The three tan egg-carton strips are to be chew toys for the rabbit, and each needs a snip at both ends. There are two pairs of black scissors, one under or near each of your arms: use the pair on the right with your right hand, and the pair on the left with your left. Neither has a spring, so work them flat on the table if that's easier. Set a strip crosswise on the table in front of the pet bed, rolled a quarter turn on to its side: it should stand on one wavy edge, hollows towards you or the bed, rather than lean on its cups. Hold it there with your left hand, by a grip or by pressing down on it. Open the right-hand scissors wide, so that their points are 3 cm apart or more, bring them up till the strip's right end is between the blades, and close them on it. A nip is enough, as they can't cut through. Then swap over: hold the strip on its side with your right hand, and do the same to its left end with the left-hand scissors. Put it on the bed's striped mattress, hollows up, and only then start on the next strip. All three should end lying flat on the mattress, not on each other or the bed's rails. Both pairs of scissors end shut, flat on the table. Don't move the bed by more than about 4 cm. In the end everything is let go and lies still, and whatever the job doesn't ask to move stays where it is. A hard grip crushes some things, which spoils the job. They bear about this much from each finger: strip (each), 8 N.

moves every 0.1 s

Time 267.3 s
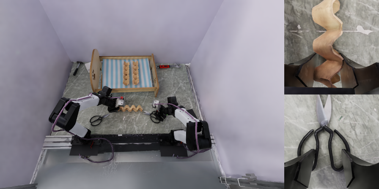C559 R540742347434573519529501596054 L467739354566575506502505400043

R497499500 L499498502
R497499500
R498499500
R498499500
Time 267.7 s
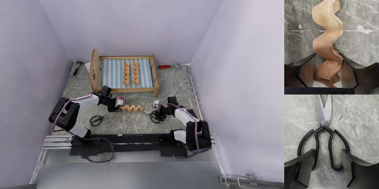C559 R540742347434572519529501596054 L467739354566575505502505400043

R498500500
R498499500
R498500500500500501466 L501502500
R499500500500500501466 L500504500
R499500501500500501463 L500506500
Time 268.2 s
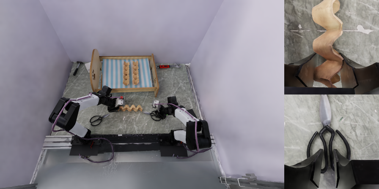C559 R539742347433572518528502596019 L467739354566575505502505400043

R500500500500501501485 L500508500
R503496499500501500491 L501507500
R507492497 L501505500
R513492492500503500500 L500505500
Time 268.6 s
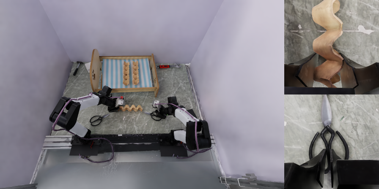C559 R539742346433572518529503596009 L467739355566575505502505400043

R519492489501505500500 L500505499
R521493488503505500500 L500505499
R520496484503504501500 L500504499
R514502485 L499504498
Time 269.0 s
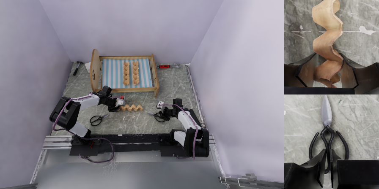C559 R547740342436573524538503592009 L468739355567574506502506400043

R509505488502499501500 L499505497
R502504493503497501500 L498505496
R500501497503497501500 L499503497
R499499500504498501518 L499502497
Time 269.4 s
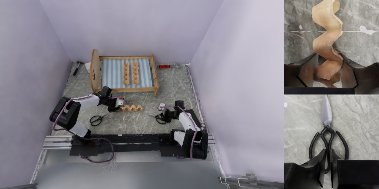C559 R549742340436573523538504593010 L468740355567574506502507400043

R499499501503499501518 L499502497
R499499501503499501514 L498502498
R500499501503499501500 L498501498
R500499502503499501500 L499501498
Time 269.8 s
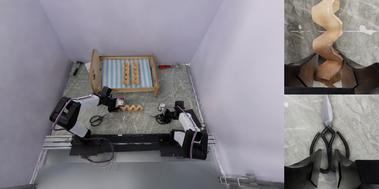C559 R549742339435572523537503593026 L468740355567574506502507400043

R500499502 L499501498
L499501498
R499486502
R499473504
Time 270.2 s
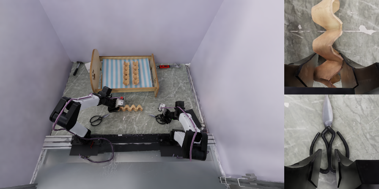C559 R549741339434572524536502593026 L468740355567574506502506400043

R490464510501496501536
R480458517502492502536
R478468514500491503526
R472476513498489504500
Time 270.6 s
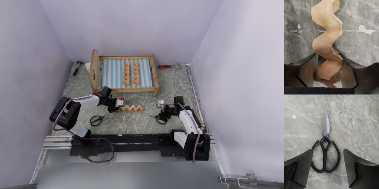C559 R544731344431570521528498596062 L467741355566574506502506400043

R469480516498489504500
R464479520500486505500
R461476525502485506500
R460475529504485507500
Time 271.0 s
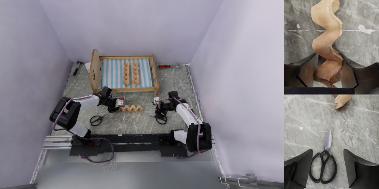C559 R534727347427567508513502599062 L467741354566575505502506400043

R460475529505485506500
R456479527505486506500
R454483524506487506500
R457487521505488505500
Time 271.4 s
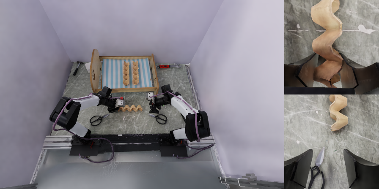C559 R522724353423564497497500600062 L467741354566575505502506400043

R458493517504493504500
R462496515503497503500
R464498512503499503500
R471498512502501502500
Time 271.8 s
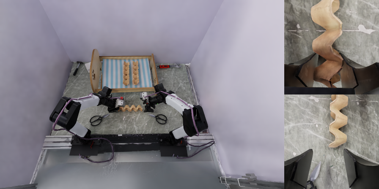C559 R513724353422562492489499599062 L467741354566575505502506400043

R476500513502502501500
R480500512502503500500
R482501511503503500500
R484501511503503499500
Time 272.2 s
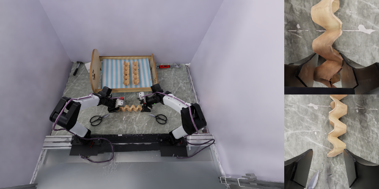C559 R507725354420560492488498599062 L467741354566575505502506400043

R486502510502504499500
R487504509501504498500
R487505508501504498500
R488505508501503498500
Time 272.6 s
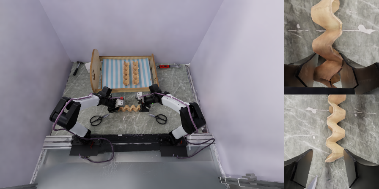C559 R504725354420560493489497599062 L467741354566575505502506400043

R491504508501503498500
R494503508501503498500
R496502508502503498500
R496501507502503498500
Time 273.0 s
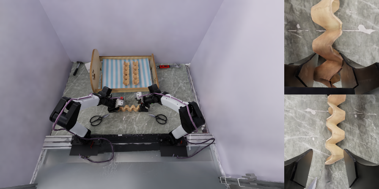C559 R503726355420560493489498599062 L467741354566575505502505400043

R496501507502503498500
R496501507501503498500
R496501506501502498500
R498500505
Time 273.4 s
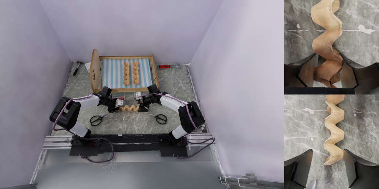C559 R503727355421561494490498600062 L467741354566575505502505400043

R498498505
R498495505
R497495504
R498496502
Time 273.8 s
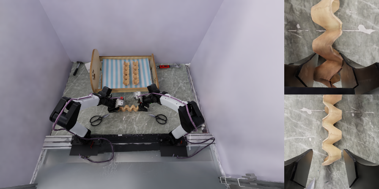C559 R503727356422562495492497600062 L467741354566575505502505400043

hold
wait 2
R495505503
R489510507501498499500
R488518508
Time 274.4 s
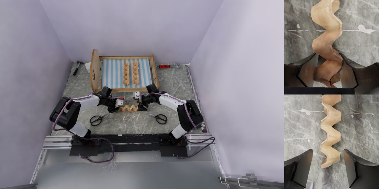C559 R501728357422562494490497599062 L467741354566575505502505400043

R491522506
R496522505
R499516503
R501518499
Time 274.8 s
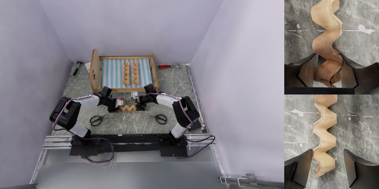C559 R498732360421562495489495599062 L467741354566575506502505400042

R502520496
R503521495
R503521494
R504519494
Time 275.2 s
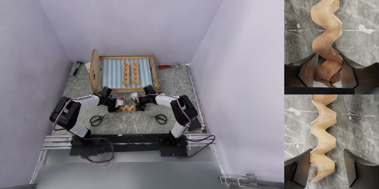C559 R497736361421561495489494599062 L467741354566575506502506400043

R504518494
R504518494
R505516493
R505513493
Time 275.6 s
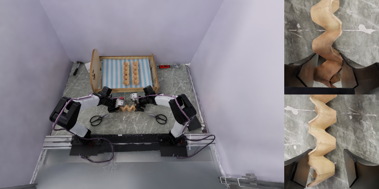C559 R497738361421561496489494599062 L467741354566575506502506400043

R505511492
R506510492497501498500
R506510492497501498500
R506510492497501498500
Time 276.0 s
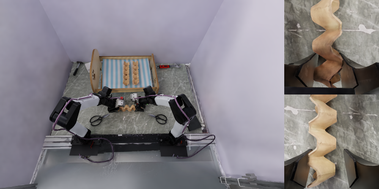C559 R497739360421561495490494599062 L467741354566575506502506400043

R506509493
R504506496
R502502499
R500501500
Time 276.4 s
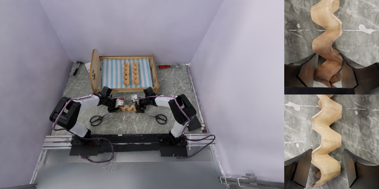C559 R498741359422562495490496599062 L467741354566575506502506400043

hold
hold
hold
hold
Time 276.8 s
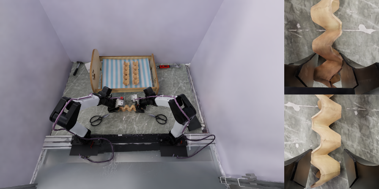C559 R498741359422562495490496599062 L467741354566575506502506400043

R500500499500500500478
R500500500500500500478
R500500500500500500484
hold
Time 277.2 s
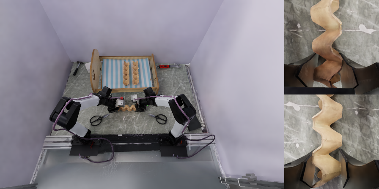C559 R498741359422562495490496599043 L467741355566575506502506400043

hold
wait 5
L500498500500500499522
L500497500500500499522
L501497500500500499517
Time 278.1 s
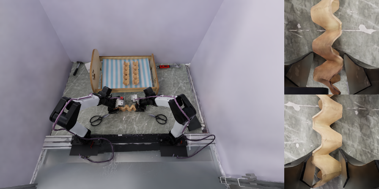C559 R498741359422562495490496599043 L467741355566575506502506400064

L501497499
L501483499
L502470498
L499456498
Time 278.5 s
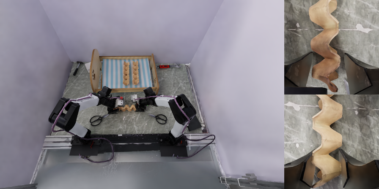C559 R498741359422562495490496599043 L467739354566575505502505400064

L498446500
L496454499
L481470492497498500500
L466485489495497501500
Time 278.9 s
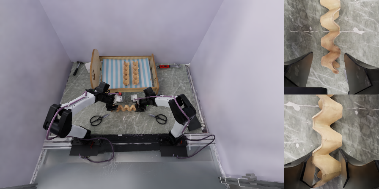C559 R498741359422562495490496599043 L466726355567574508503509400064

L455490487496496501500
L468492488
L472497479497496499467
L472504472496492498467
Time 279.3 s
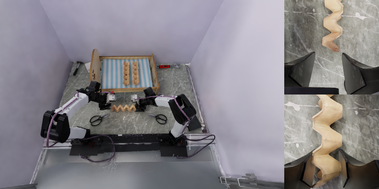C559 R498741359422562495490496599043 L455722354566574513511508401055

L469507469495489498477
R500499500502500499500 L466506469496485497500
R500499500504500498500 L469506469497484497500
R500499500504500498500 L474508471496486497500
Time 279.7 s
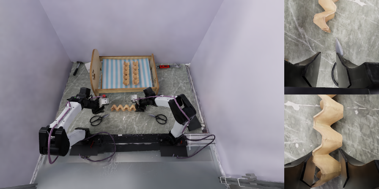C559 R498741359423563495490496599043 L442725345564573525530507405032

R500498499505499497500 L477507472495487497500
R501498499506499497500 L481507475495489497500
R501497499506499497500 L482509475494490497500
R502497499506500497500 L486507476495492497500
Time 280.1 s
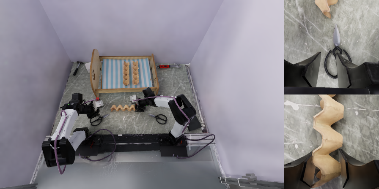C559 R497741359424565497490493599043 L434726340560572534545505411032

R503498499505500498500 L493505481496495497500
R503498499505500498500 L496505483496497497500
R504498499505500498500 L497504484496498497500
R504498499505500498500 L496504485496498497500
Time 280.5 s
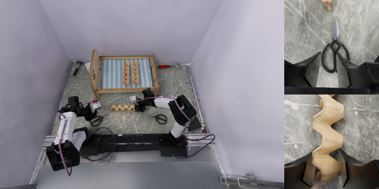C559 R498741359425566499490490599043 L431727337558572538551504414032

R503498499505500498500 L497504486496498497500
R502498499503499498500 L498504486497498496500
R500498499503499498500 L498504486497498496500
L500503488497499497500
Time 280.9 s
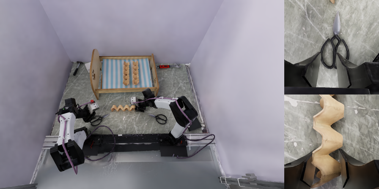C559 R498741359427568502489486598043 L428728335556572541555504417032

R500499498503500498500 L504502490497501497500
R500499498504500497500 L506501491497502497500
R500499498503500498500 L506501492497502497500
L506501493497502497500
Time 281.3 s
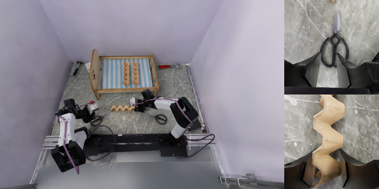C559 R498741359428570504488482598043 L428728335556572541555504417032

L506501493498502497500
L504501494498501497500
L503501496498501498500
L502501498
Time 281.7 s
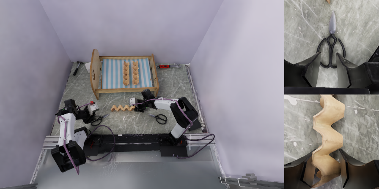C559 R498741359428570504488482598043 L429728333558571539554502416032

hold
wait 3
L504505501500503500500
L508509502500507500500
L507516502501507500500
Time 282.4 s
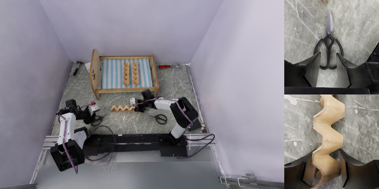C559 R499741359429570504488482598043 L431730332560572535551499414032

L504519505502505501500
L500518507503502501500
L499512509505501502500
L498509509505501502500
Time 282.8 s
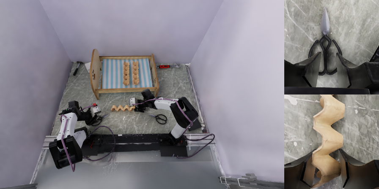C559 R499741359429570504488482598043 L432735332562572532549497413032

L498508509505501502500
L499508508504501502500
L499508507504501501500
L499508507503501501500
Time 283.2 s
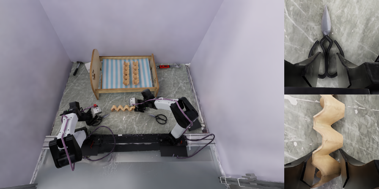C559 R499741359429570504488482598043 L432738332562572533549498413032

L498508506503500501500
L498506507503500502500
L498503507504500502500
L498500507504500502500
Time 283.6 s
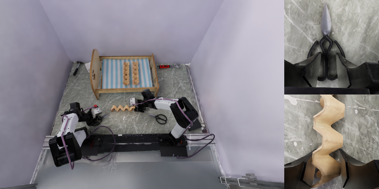C559 R499741359429570504488482598043 L432740332562571533549498413032

L498499506503501502500
L499499505503501501500
L499500504
L499499504
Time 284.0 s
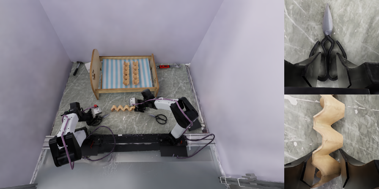C559 R499741359429570504488482598043 L432740333561571534549499413032

L499499503
hold
hold
hold
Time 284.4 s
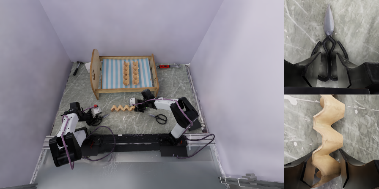C559 R499741359429570504488482598043 L431740333561571534548501413032

hold
hold
L500498500
hold
hold
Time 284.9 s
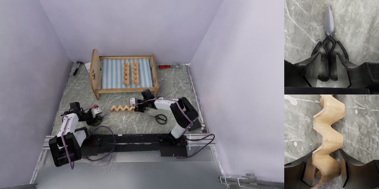C559 R498741359428570504488482598043 L431740334561571534548501412032

L500499500499499500540
L500499500499499500540
L500499500499499500540
L500499500499499500517
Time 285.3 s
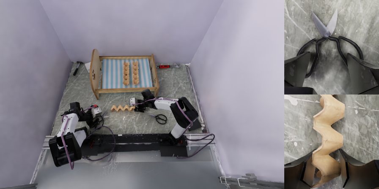C559 R498741358428570504488482598043 L432740333561571534548501412080

L500499500499499500511
hold
hold
hold
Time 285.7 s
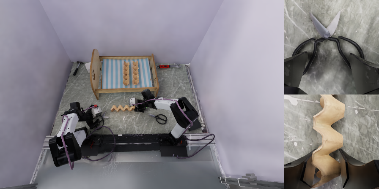C559 R498741358428570504488482598043 L432740333562571534548500412086

hold
L502499502500498501500
L505499504500497501500
L506499507501496501500
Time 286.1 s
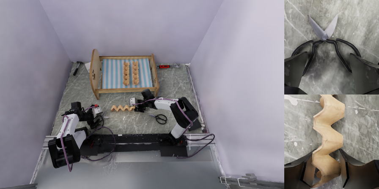C559 R498741358428570504488482598043 L434739333562571533548499412086

L505501509501494501500
L503504509500492502500
L503506508499491502500
L503508507499491502500
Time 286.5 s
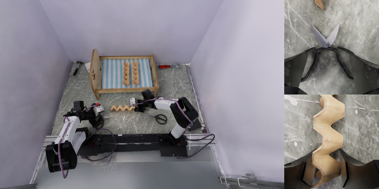C559 R498741358428570504488482598043 L437737336562570537551500414086

L503509508499490503500
L503509509500490503500
L502508510500490503500
L501507512501490503500
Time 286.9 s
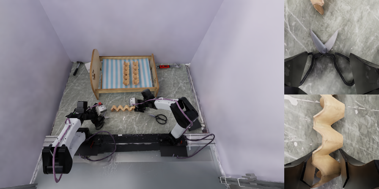C559 R498741358428570504488482598043 L440738336560570538555499416086

L501507513501490503500
L502507513502490503500
L502507513502490503500
R500500500500500499500 L501506513503489502500
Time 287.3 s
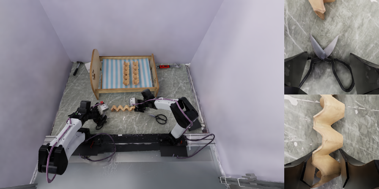C559 R498741358428570504488482598043 L443738338558571539558498419086

R500500500500500498500 L501505514503489502500
L499505513503491502500
L499504514503491502500
R501500502 L499505514504491503500
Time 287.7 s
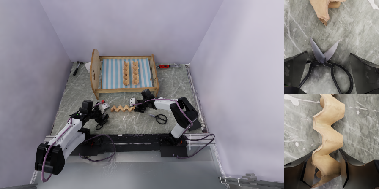C559 R498741358429570503488482598043 L445739339555572542563497423086

R501499502 L499505513504492503500
R501499502 L498505511504494503500
R501500502 L495505510504494502500
R501500502 L494505509504495502500
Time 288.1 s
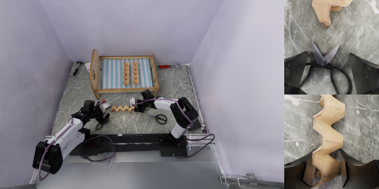C559 R498741358429570503487483598043 L446739340554572544565497424086

R501500502 L495505508504496502500
R501500502 L495504508504497502500
L496503507504498502500
L497501506503499501500
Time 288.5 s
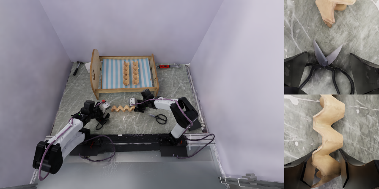C559 R499741358430571504488483598043 L445740341552572547567500426086

L498500504
L499500502
hold
hold
